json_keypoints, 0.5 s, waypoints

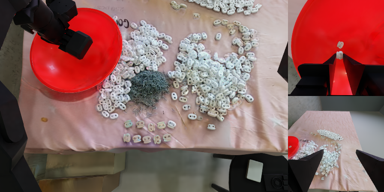R 352 -223 286, 78 1 -63, 2 -100 0, 86. L 481 276 49, 9 -1 -100, -48 -88 -3, 14. Camera 185 18 555, 27 7 -96, 2 -100 -7
{"right": {"points": [258.5, -224.9, 361.4, 350.7, -170.5, 285.6, 352.6, -276.4, 285.9]}, "left": {"points": [470.4, 277.7, 168.1, 472.9, 261.4, 48.0, 489.4, 291.4, 49.2]}}

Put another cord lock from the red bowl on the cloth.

{"right": {"points": [258.4, -224.8, 361.2, 350.6, -170.2, 285.4, 352.5, -276.2, 285.7]}, "left": {"points": [407.6, 239.6, 215.8, 409.2, 226.9, 95.8, 424.7, 246.6, 96.6]}}
